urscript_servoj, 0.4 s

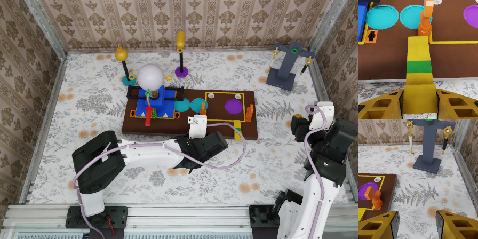R joints -30 36 33 -25 -27 -13, 255 -365 217, 91 -1 -42, -1 -100 -1, 35. L joints -67 106 66 -21 -41 -53, 261 -40 89, 75 -9 -66, -7 -100 6, 26. Camera -171 2 959, 50 3 -87, 0 -100 -3
servoj([-0.5209, 0.6218, 0.5732, -0.4328, -0.4758, -0.2250]) # right
rq_move(158) # right
servoj([-1.1707, 1.8469, 1.1581, -0.3640, -0.7180, -0.9281]) # left
rq_move(185) # left

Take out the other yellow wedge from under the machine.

rq_move(156) # right
servoj([-1.2066, 2.0195, 1.3792, -0.4815, -0.7825, -0.9627]) # left
rq_move(255) # left
